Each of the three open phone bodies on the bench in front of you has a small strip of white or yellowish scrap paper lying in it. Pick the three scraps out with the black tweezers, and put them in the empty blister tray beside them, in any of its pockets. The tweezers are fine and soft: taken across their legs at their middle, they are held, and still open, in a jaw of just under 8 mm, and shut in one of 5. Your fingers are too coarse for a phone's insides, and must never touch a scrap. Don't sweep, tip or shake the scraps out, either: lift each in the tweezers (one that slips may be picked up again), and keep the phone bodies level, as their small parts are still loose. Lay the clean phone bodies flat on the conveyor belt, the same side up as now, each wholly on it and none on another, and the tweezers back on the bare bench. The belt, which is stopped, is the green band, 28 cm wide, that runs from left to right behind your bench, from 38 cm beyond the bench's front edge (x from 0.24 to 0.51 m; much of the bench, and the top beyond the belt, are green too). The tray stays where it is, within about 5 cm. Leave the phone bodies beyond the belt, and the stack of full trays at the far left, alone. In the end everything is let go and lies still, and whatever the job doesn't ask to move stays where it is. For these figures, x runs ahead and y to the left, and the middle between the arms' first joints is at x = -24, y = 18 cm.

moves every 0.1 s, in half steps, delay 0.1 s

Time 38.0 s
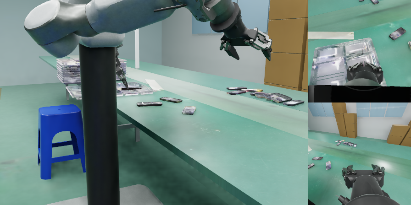C512 R571517455558558558572497431090e443498436 L470566644541591507516500401007e434413662

L501488498
hold
hold
hold
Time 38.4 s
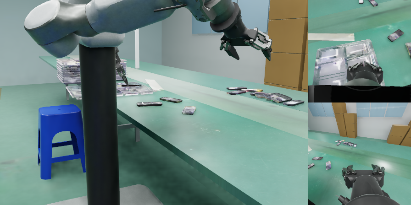C512 R571517455558558558572497431090e443498436 L470565643541591507516500401007e437409661

hold
L510498489500510500500e512496499
L532494460499536506500e547488493
L553494419500570515500e593480484
L564492386504598520500e631480470
L553496366507614523500e653486454
